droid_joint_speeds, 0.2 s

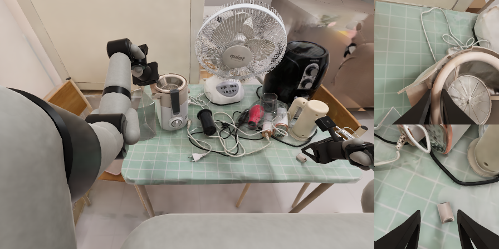R joints 26 48 30 -124 22 51 -38, 465 -390 85, 60 21 -77, 33 -94 0, 41. L joints -36 0 11 -69 14 68 -12, 718 185 213, 60 -28 -75, -6 -95 31, 12. Torso joints 696. Base. Camera 63 59 632, 70 0 -72, -1 -100 0

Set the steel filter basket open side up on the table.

[0.00, 0.00, 0.00, 0.00, 0.00, 0.00, 0.00, 0.55, -0.14, 0.00, 0.06, 0.00, 0.00, 0.20, 0.00, 1.00, 0.000, 0.000, 0.000, 0.00]
